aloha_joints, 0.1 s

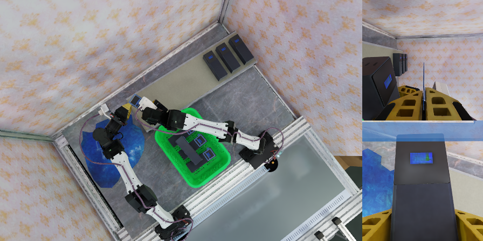R joints 37 137 146 -62 16 18, 499 10 205, 63 13 -77, 22 -98 2, 56. L joints -4 132 111 19 67 -87, 558 72 279, 26 -97 -2, -3 -3 100, 1. Camera 241 35 1424, 10 -9 -99, -66 -75 0
[-0.075, 2.296, 1.944, 0.336, 1.175, -1.518, 0.01, 0.651, 2.392, 2.554, -1.079, 0.285, 0.308, 0.60]

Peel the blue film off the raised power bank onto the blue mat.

[-0.075, 2.332, 1.931, 0.321, 1.166, -1.511, 0.00, 0.651, 2.415, 2.581, -1.081, 0.288, 0.305, 0.15]
